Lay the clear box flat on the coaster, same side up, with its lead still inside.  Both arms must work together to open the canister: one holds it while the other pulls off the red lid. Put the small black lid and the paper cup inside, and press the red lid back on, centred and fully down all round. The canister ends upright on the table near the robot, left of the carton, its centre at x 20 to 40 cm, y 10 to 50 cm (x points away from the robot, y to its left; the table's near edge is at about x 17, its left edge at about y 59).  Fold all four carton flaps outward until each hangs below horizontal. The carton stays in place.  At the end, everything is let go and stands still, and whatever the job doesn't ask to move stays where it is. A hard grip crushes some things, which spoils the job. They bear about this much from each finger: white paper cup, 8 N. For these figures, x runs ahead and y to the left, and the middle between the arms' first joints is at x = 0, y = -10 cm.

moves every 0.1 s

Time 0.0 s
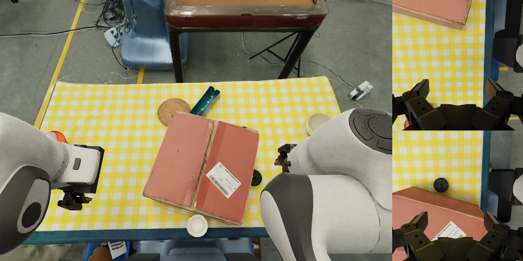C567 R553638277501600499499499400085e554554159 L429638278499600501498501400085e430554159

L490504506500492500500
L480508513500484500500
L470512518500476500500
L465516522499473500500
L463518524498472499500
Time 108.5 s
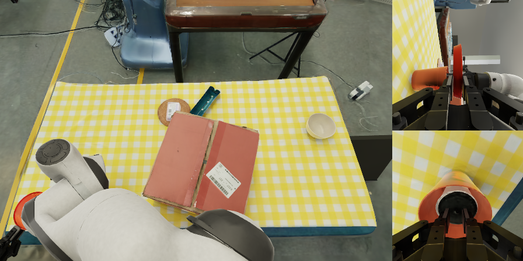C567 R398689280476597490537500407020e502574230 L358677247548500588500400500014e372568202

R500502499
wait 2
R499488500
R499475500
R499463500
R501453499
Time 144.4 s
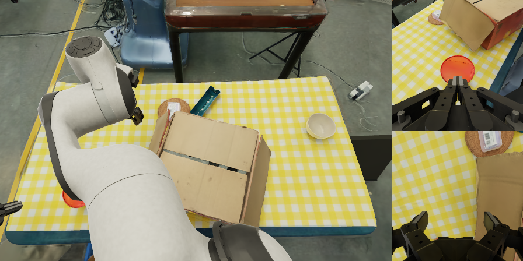C567 R437657333492600503595509471085e503573229 L374649263556571542560500420001e432546189

R500498497 L498501499
R500498497 L498501500
R500498497
R501499498
R501500498
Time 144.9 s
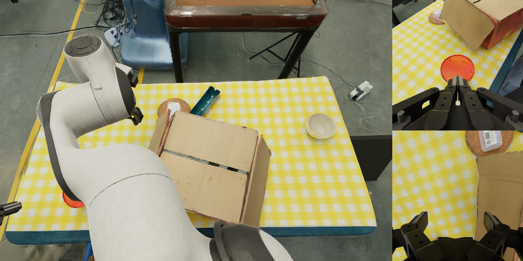C567 R436656332492600502595509471085e503573229 L374649262556571542560500420001e432546189

R501501499
R501501499
R501501499
R501501499
R501501499
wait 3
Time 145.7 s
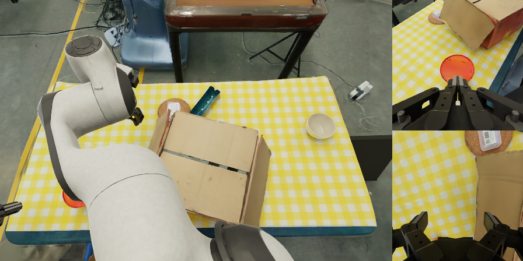C567 R437656332492600502595509471085e503573229 L374650262556571542560500420001e432546189

hold
hold
L499498501
hold
hold
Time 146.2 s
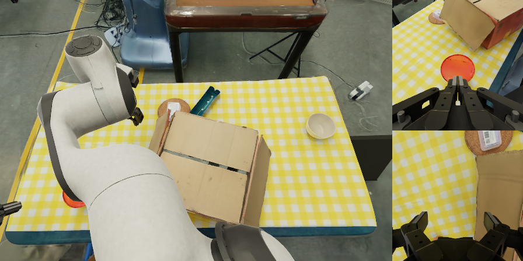C567 R437656332491600502595509471085e503572229 L373650262556571542560500420001e432546189

hold
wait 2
R513501494500500499460 L512500510500503500499
R526501488500500499460 L523501520500507501499
R536501482499500499460 L533501529501509501499
R531499483499500500460 L528500527501508501499
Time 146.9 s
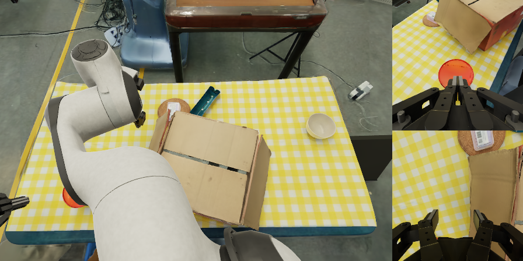C567 R442657330494600502595507470049e506569227 L379649267559571537554499416001e432546190

R534498481499499501460 L530501527501507501499
R536498481499499501460 L531501528501507501499
R541499479499498501471 L534501531501507501499
R533499483499498501485 L527502526501505501499
R534498483 L529503525501505501499
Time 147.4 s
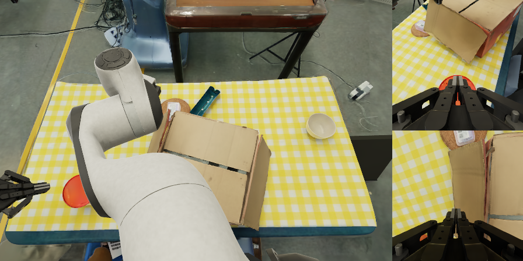C567 R455657323494600500595506470002e514561222 L391649276564571530543500410001e432546191

R536498482499498501500 L532503524500505501499
R540498481 L537503527500506501499
R532498485499499501500 L530503522500504501499
R533497484 L532503521500504500499
R535496484499499501499 L535503520500505500499
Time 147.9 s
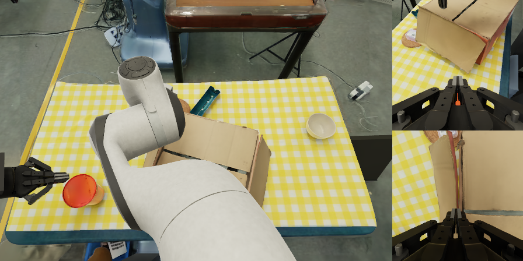C567 R467658317495600498595504470002e524554218 L403650283566571523532501405001e433546192

R539497483 L540504521500506500499
R531496487 L532504518500504501499
R532496485499500502499 L534504517499504501499
R534495484 L537503516499504501499
R538496483499501501499 L542502517499505500499
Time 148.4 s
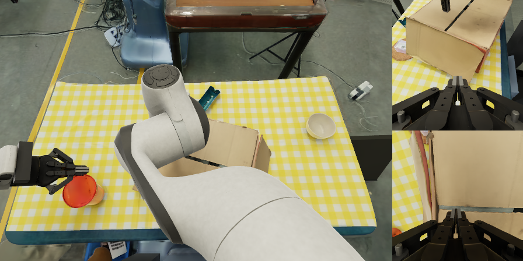C567 R480659310497600496596502473002e535550216 L416650288569571516521501402001e433546193

R530495487 L534502514499503501499
R531495486500503502499 L535503513499503501499
R533495486500503501499 L538503512500504501499
R539496484500503501499 L543503512500505500499
R531495489499503502499 L535503510499503500499
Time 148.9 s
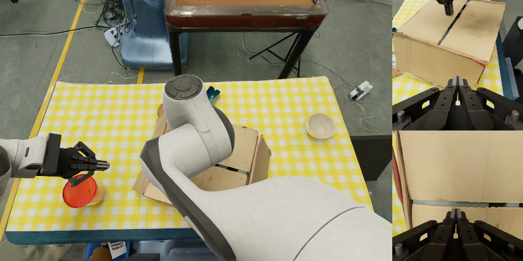C567 R492659304498600495597500474002e548547213 L431651292570571509511501401001e434546194

R533494488499503503499 L536503507499503501499
R537494488500504502499 L538503506499504501499
R542495486499504501499 L544502506499505501499
R533495489499504502499 L536502506499503501499
R534494487499504502499 L538502504499503501499
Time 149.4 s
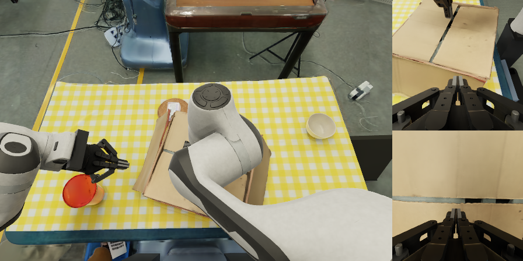C567 R504660298498600494597500474002e562547209 L445651292571571501500501400001e435546194

R537494485499504501499 L539502502500504500499
R542494483499504501499 L544503501500505500499
R534493486498504501499 L535503502
R533494486498504502499 L537503499499503501499
R534495486499503501499 L539503497499503501499
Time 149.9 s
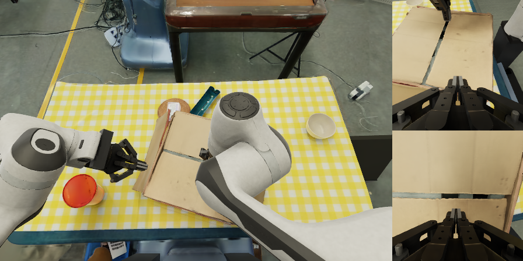C567 R515660293498600493596500474002e572548204 L458652291571570495491501400001e436546194

R538498486499503500499 L544503495499504501499
R531497489499503500499 L535503497
R532502490499503501499 L536503495499503501499
R534507491499503501499 L537503493500504501499
R539512491 L542503490500505501499
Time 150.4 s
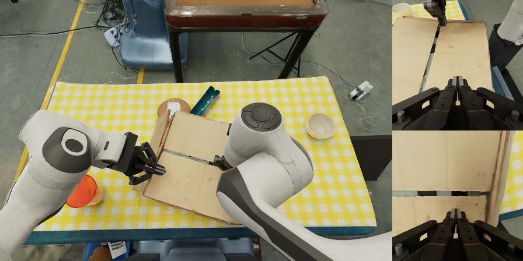C567 R527663288499600492596499473002e580550198 L473652287570570487480501402001e438546193

R532509494 L534503493
R522504499 L536503491499503501499
R513499503 L537504490499503501499
R509497506 L542504487499504501499
R508496507 L534504491
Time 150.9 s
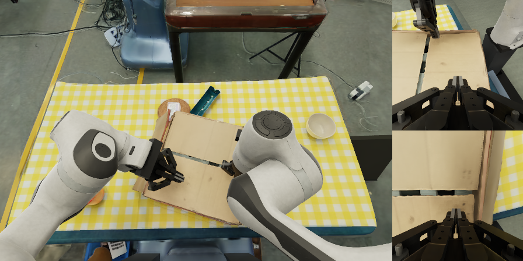C567 R531665285499600491596499472002e582551196 L487653282568570479470501404001e439546193

R508496507 L535508491499501501499
R508496506 L536512491
R507496505 L538515490499499501499
R504497504 L531515491
R501498502 L527516492
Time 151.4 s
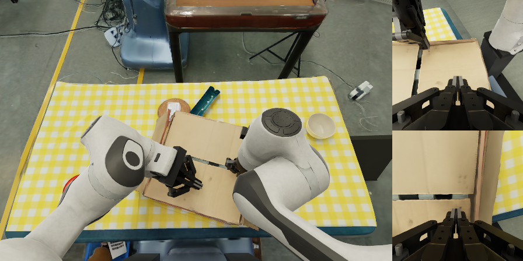C567 R534665287497600492596501471002e583551195 L500656278567570476466501406001e440546194

L522516494500497502499
L519515495500496502499
L517514495500496502499
L514513496499496501499
L511511497499495502499
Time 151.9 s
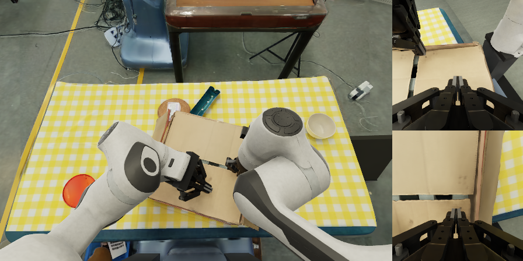C567 R534664287497600492596501471002e583551195 L507660276567570476465501406001e440546197

L509511497499495502499
L508510498500496502499
L508510497500496502499
L508509497500496502499
L506508498500496501499
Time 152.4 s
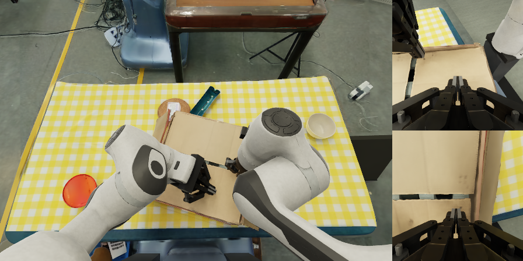C567 R533665287497600492596501471002e583551195 L510662275567570475465500406001e440546199

L504507499500496501499
L502506500500496502499
L501505500500496502499
L501504500500496502499
L500504500500496502499
